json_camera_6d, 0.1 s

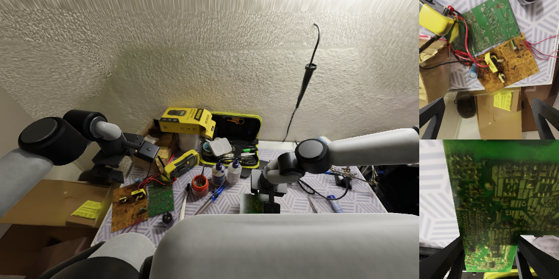R 182 180 555, 3 62 78, -99 -10 11, 48. L -236 80 468, 0 69 73, -18 71 -68, 90. Base. Camera 592, 0 -69 -72
{"right": {"position": [0.182, 0.180, 0.555], "rotation": [-0.152, 0.778, -0.609, -0.988, -0.104, 0.114], "gripper": 0.048}, "left": {"position": [-0.236, 0.080, 0.468], "rotation": [0.984, 0.134, -0.121, -0.180, 0.714, -0.677], "gripper": 0.090}, "base": [0.000, 0.000, 0.000]}

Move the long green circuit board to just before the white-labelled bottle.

{"right": {"position": [0.163, 0.183, 0.553], "rotation": [-0.134, 0.780, -0.612, -0.991, -0.095, 0.095], "gripper": 0.005}, "left": {"position": [-0.236, 0.080, 0.468], "rotation": [0.983, 0.135, -0.121, -0.181, 0.715, -0.676], "gripper": 0.089}, "base": [0.000, 0.000, 0.000]}
